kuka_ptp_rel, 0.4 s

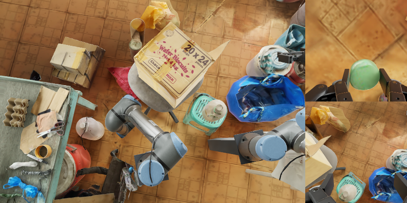R joints -73 -53 -111 -77 82 15, 371 -346 1246, 49 0 -87, -1 -100 0, 87. L joints -56 -216 -60 7 90 9, 406 391 80, 0 0 -100, 41 -91 0, 46. Camera 148 244 2105, 16 -3 -99, -20 -98 0

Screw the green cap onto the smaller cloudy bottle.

L: PTP_REL {A1 -0.41, A2 3.45, A3 -1.88, A4 -0.09, A5 0.11, A6 0.27}
L: GRIP(7.0)
